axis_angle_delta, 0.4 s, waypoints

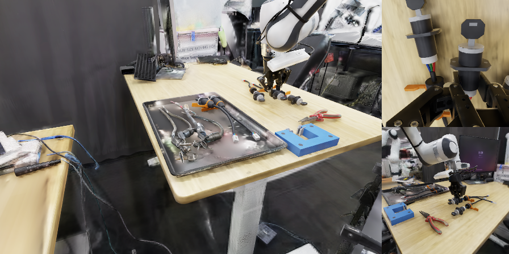R 607 -281 37, -5 -26 -96, 49 84 -26, 27. Camera 206 534 346, 66 -58 -48, -67 -74 -3

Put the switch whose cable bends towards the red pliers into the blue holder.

position: -1.3 2.0 9.8; rotation: 0.68 0.67 0.28 3.5; gripper: 0.0
